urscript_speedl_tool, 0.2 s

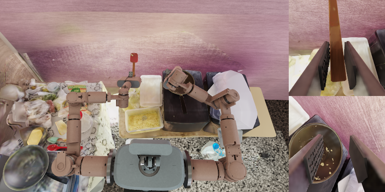R 204 1006 736, 18 64 75, 59 -68 44, 34. L -83 1065 739, 11 64 76, 99 -7 -8, 19. Camera 1506, 0 88 48, 100 0 0

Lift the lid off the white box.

speedl(in_tool([0.010, -0.036, 0.021, 0.01, 0.01, -0.06]), a=5) # right
rq_move(150) # right
speedl(in_tool([-0.007, -0.001, 0.001, 0.02, 0.01, -0.02]), a=5) # left
rq_move(255) # left
